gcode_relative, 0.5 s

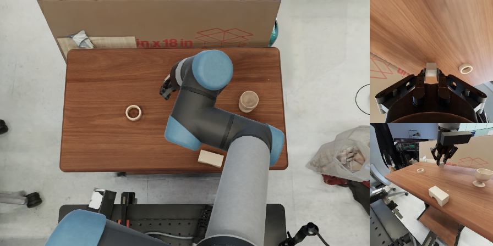R 653 28 53, 25 32 -91, -78 63 1, 26. Camera 316 -23 972, 23 2 -97, 4 -100 -1

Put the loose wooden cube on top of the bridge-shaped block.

G91 G1 X-7.0 Y-3.9 Z11.0 A0.0 B0.0 C0.0 S0.1
